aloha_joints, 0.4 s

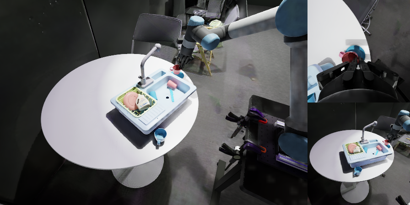R joints -213 -57 91 -131 -85 18, 657 -246 76, 14 1 -99, -77 -63 -11, 5. Camera 436 586 658, 30 -60 -74, -89 -45 0
[-3.722, -0.990, 1.586, -2.278, -1.490, 0.309, 0.05]

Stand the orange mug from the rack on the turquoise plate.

[-3.721, -0.982, 1.583, -2.276, -1.495, 0.313, 0.00]
